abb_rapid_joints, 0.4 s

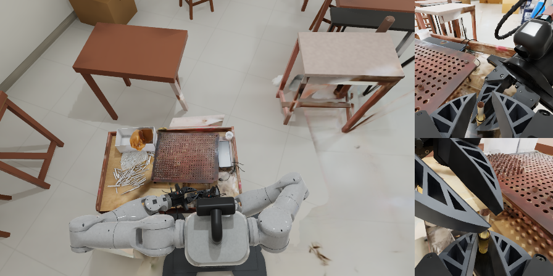R joints -35 -53 -35 -116 52 -7 -40, 246 94 41, 46 77 -45, 86 -51 0, 11. L joints 67 -5 -9 -125 -40 -13 -7, 243 94 96, 36 -81 -47, -91 -41 1, 30. Camera -95 13 1379, 46 1 -89, -3 -100 -2
T_ROB_R: MoveAbsJ [-35.3,-53.2,-34.5,-115.9,51.7,-7.3,-39.7], vmax, fine, tool0;
T_ROB_R: g_MoveTo 11.4;
T_ROB_L: MoveAbsJ [67.2,-4.8,-9.3,-125.5,-39.6,-12.8,-6.9], vmax, fine, tool0;
T_ROB_L: g_MoveTo 29.6;

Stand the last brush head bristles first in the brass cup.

T_ROB_R: MoveAbsJ [-33.3,-51.4,-34.1,-120.4,53.1,-4.4,-40.7], vmax, fine, tool0;
T_ROB_R: g_MoveTo 0.0;
T_ROB_L: MoveAbsJ [66.8,-4.2,-10.0,-126.5,-40.1,-10.6,-7.0], vmax, fine, tool0;
T_ROB_L: g_MoveTo 31.1;
